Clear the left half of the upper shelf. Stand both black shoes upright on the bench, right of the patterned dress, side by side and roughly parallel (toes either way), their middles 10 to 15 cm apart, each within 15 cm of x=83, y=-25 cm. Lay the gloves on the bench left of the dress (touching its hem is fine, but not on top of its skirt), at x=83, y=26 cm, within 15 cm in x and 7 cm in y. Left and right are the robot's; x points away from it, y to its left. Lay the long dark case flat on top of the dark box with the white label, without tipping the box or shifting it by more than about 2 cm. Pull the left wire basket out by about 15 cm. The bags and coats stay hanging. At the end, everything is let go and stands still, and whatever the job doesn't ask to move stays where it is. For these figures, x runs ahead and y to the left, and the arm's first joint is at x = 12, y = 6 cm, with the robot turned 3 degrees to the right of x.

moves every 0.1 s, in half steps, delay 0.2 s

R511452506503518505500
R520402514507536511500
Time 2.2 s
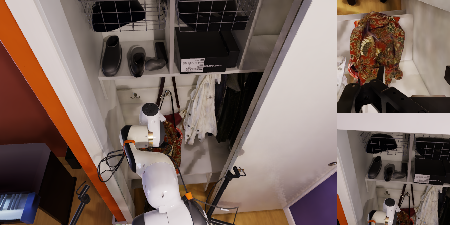C551 R471762416487597520401487500086e500675287

R530358520508552515500
R537330518507560519500
R540322518508562522500
R537326521508562522500
R535332527505562522500
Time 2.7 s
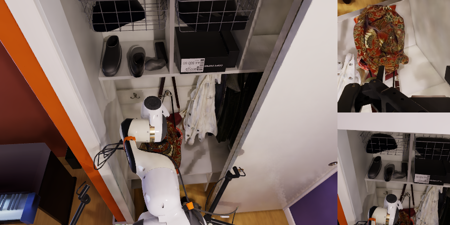C551 R475744420486595528405479523086e499676283

R533338532505562522500
R530342546504560524500
R528344554504560524500
R526348569502558525500
R527352580500556526500
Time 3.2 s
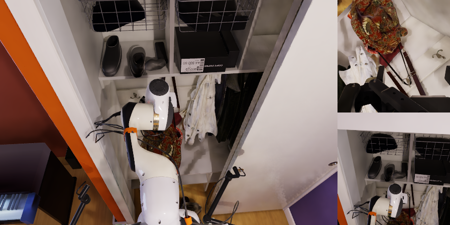C551 R483710426487590542426463557086e496677282

R526358594500552526493
R525362604501550527493
R524370619501548527489
R525376627500546528495
R526384638501542527490
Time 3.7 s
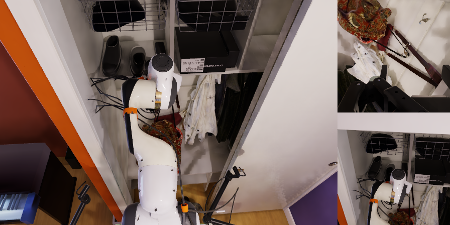C551 R487687438489586550452451573079e494674294

R526392647500538526495
R522424612499526517495
R516454575497516510500
R512474539496508505500
R507480514496504502500
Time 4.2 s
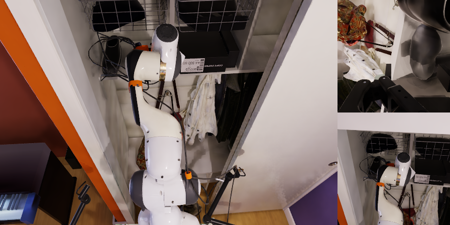C551 R491669461488583555478444580068e498673317

R506482499
R505486497
R505490497
R504498501
R503502503
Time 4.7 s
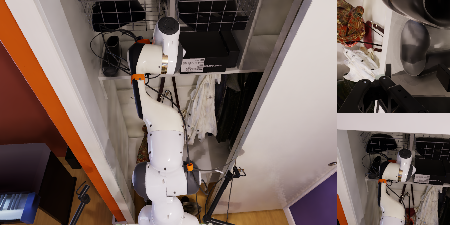C551 R491667463488583554480444581068e499673323

R502504504
hold
hold
hold
hold
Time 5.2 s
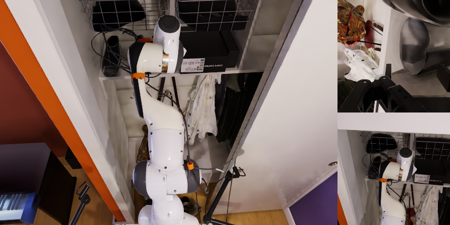C551 R492667463488584554480445581068e499674325

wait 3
R480520517
R462540536501498498500
R458556548
R464562556
R476558550
R485550543
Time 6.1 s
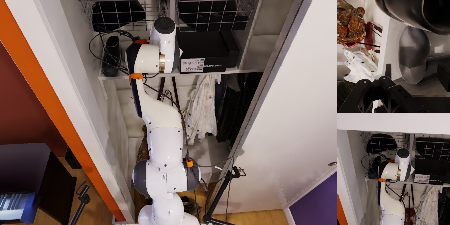C551 R488671466488584553479446581068e499674326

R491534529
R492522519
R493512512
R492506509
R492506509504500501460
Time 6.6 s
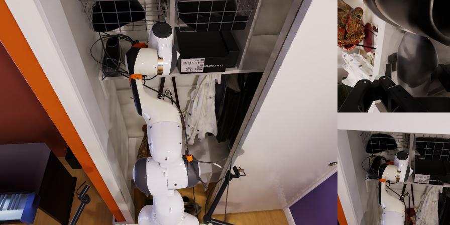C551 R486679472488584552479446582068e499675329

R494508511504500501460
R494508511504500501460
R492508509504500501460
R494508508504500501460
R494510508504500501460
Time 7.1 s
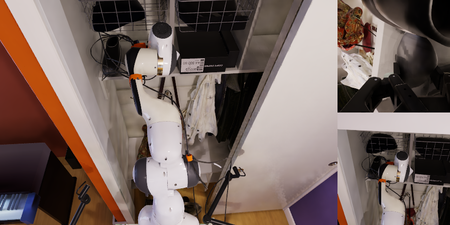C551 R486678472488584553479446581046e499675329

R495498496503500500460
R498486480502500501460
R500476456
R504470433
R506468411499500502460
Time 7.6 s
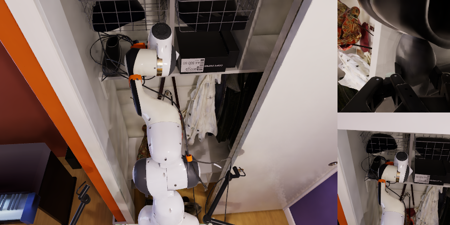C551 R485677472488583555479444580043e498674326

R507468397499498502460
R505476416499498502460
R501486439
R501496462497494500490
R501502477496494502490
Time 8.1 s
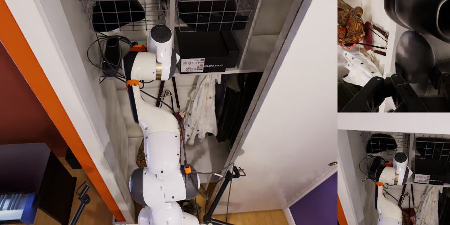C551 R486673462489582556481443580043e497673319

R500500484496494502490
R500498487497494503490
R500494487499494502490
R499492489
R498494493
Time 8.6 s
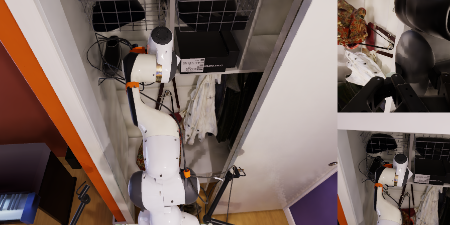C551 R487673459489583555480444581042e497673316

R495496496
R497498500
hold
hold
hold
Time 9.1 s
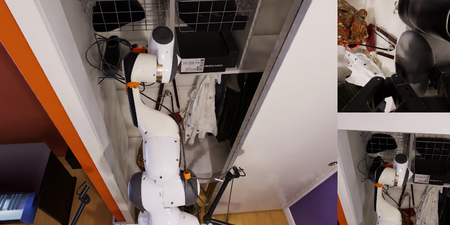C551 R486673458488583554479444580042e497672315

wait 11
R498518452496488505490
R498540402492474509490
R494582376491462508490
R492614363492456506490
R480650392497456503490
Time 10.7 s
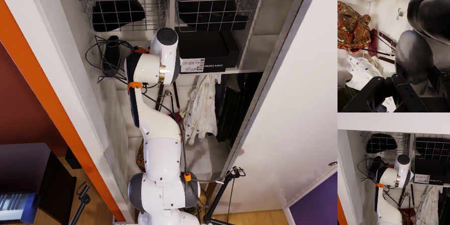C551 R486675454481584551474446580041e497672312

R469678425500458500490
R465692461506460499490
R464698483507462498490
R467696493510462498490
R470690496510462498490
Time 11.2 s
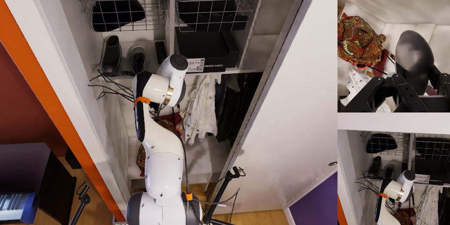C551 R481700440466585540453448571041e497673298

R470684496511462496490
R470682499511464496490
R470682501511464496490
R471682504511464496490
R473684504511464493490
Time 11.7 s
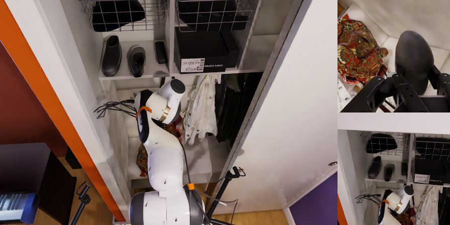C551 R473737441457584533435446553041e499673301

R473684504511464493490
R475682505512466492490
R475682505514466493490
R476682506515468492490
R478684505516468490490
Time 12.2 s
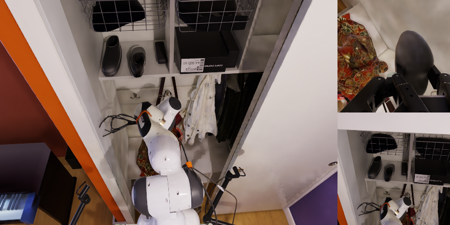C551 R467767442452584526424445535041e500673313

R481684505517468488490
R481686505519468487490
R482686503520470485490
R481684507520470485490
R477682509520472485490
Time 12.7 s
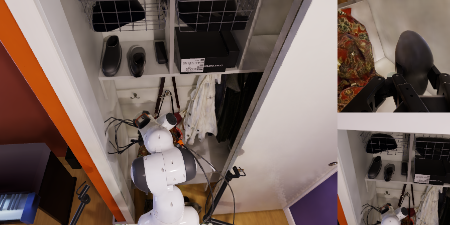C551 R460800443449583523417445512040e496677334

R476682514518472484490
R472684515520472483490
R469684516520472483490
R465684517518472481490
R463684516518472481490
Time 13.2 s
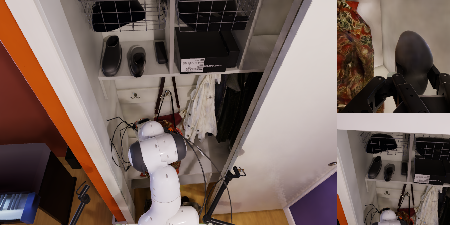C551 R453832443449583523414450490040e490690357

R459682518518474478490
R453682519518476478490
R449682518516476477490
R448680516516478477490
R453676519512482479490
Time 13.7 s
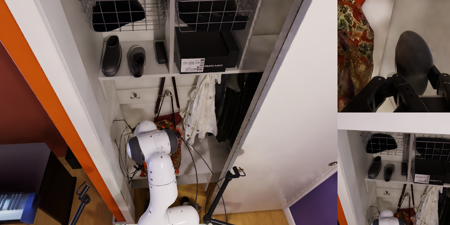C551 R443864445451584524414458470040e483712376

R462670521511486481490
R472666524508492484490
R478662526507496485490
R487652528505498488490
R493644528505500488490
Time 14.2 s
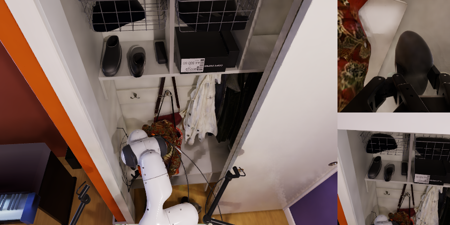C551 R431896446453585523416465458040e472742384

R500626526503502490490
R505610522500504490490
R510590519500504490490
R513572516500504490490
R513546513500504490490
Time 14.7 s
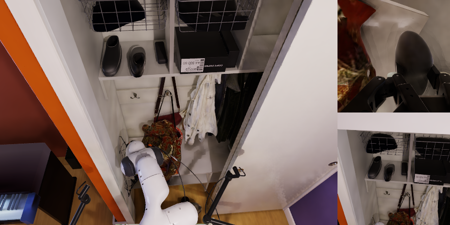C551 R428917449453585524417467456040e468764383

R512526510499504492490
R514512509499504492490
R515506504499504492490
R517508501498504490490
R518510497498504490490
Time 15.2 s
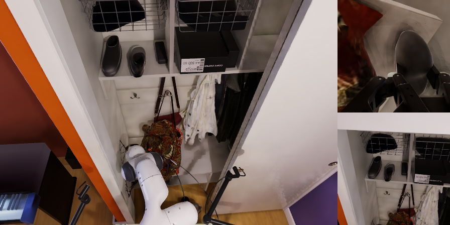C551 R427923451453585525416467456039e467772381

R517508496498502490490
R517508496498502493490
R517508496
R515508494
R515508494
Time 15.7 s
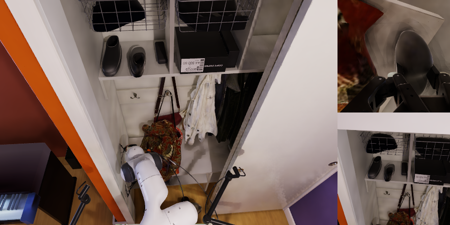C551 R427923451456586525415469458039e466773381

R514506496
R512506495
R512506495500498497514
R512504495500498497510
R512502495500500497510
R507500495500500500505
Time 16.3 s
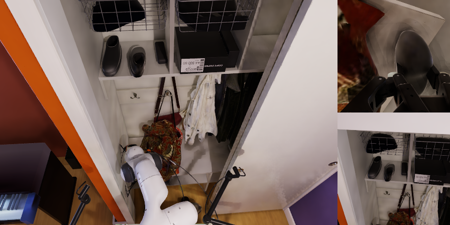C551 R428924451457587525414470458041e466773381

R494464495
R490430497
R494394492
R496362489502498507500
R507322482501498508500
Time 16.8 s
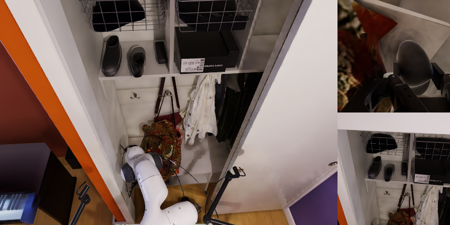C551 R432924450461588525413473458049e467771381

R516294472500498510500
R526276462495502512500
R531266453493504515500
R536264447489510519500
R540266445486514523500
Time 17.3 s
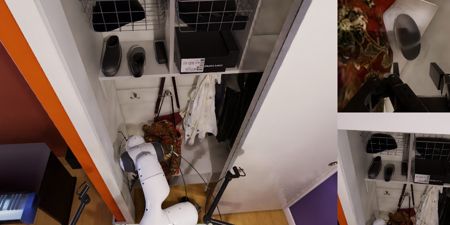C551 R438901452462589527412474460049e470748384

R540270442485518527500
R537272443484518528500
R531274440487516528500
R527274439490512525500
R518274437492508522500
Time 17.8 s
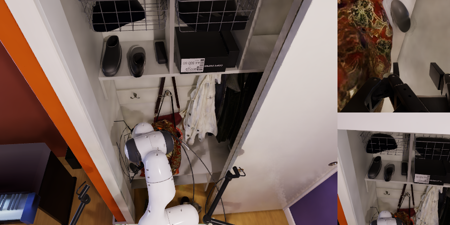C551 R451866451460587527410466474049e481716378

R514274436495506519500
R510276435499502517500
R508278434501500514500
R508282431503498513500
R508286431504496511500
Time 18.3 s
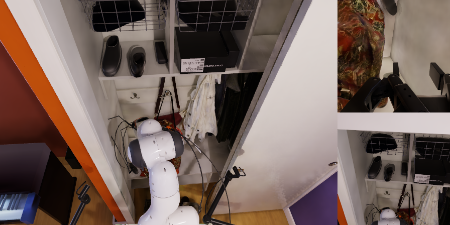C551 R459827450457585530410460482049e490689356

R509290430505494509500
R509294430506492508500
R511298431509492505500
R511302431510492503500
R511306431512492502500
